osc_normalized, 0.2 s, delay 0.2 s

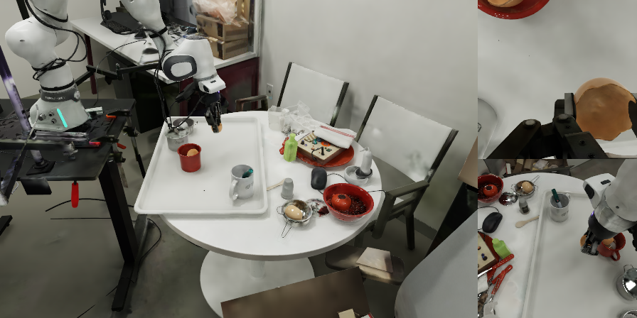R 585 -56 153, 17 -7 -98, 23 97 -3, 43. Camera 644 -1200 828, 2 81 -59, 100 -2 0

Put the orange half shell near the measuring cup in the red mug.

[-0.088, -0.065, 0.007, -0.001, 0.002, -0.031, 0.92]
